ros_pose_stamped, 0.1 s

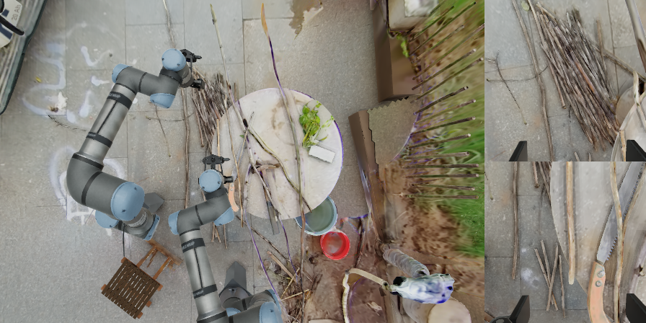R 410 88 188, 0 0 -100, 68 -73 0, 88. L 641 443 222, -1 0 -100, 55 -84 0, 87. Camera 487 10 1507, 4 4 -100, 64 -77 0
right_pose: {position: {x: 0.4102, y: 0.0882, z: 0.1880}, orientation: {x: 0.930, y: 0.367, z: -0.001, w: 0.002}}
right_gripper: {position: 0.0876}
left_pose: {position: {x: 0.6413, y: 0.4429, z: 0.2215}, orientation: {x: -0.959, y: -0.285, z: 0.003, w: 0.001}}
left_gripper: {position: 0.0874}

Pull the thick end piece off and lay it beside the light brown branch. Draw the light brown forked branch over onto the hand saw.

finished: true
